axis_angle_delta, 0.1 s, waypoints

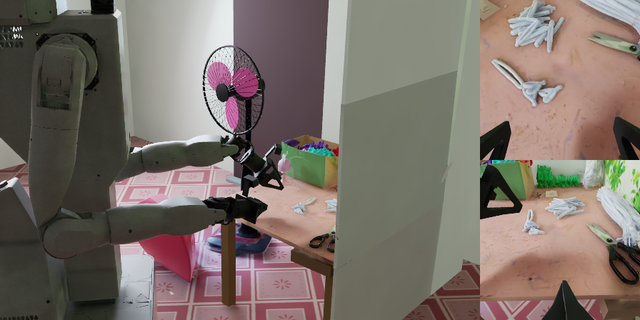R 555 -48 126, 79 56 -26, 57 -82 -1, 0. L 642 150 128, 75 -10 -65, -13 -99 0, 89. Base. Camera 267 -1640 879, 12 93 -34, 99 -13 0

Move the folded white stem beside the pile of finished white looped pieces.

right position: 0.0 0.0 0.0; rotation: -0.38 0.21 -0.90 0.5
left position: 0.0 -0.1 0.0; rotation: -0.87 0.05 -0.49 0.5
base: 1.0 0.0 0.0
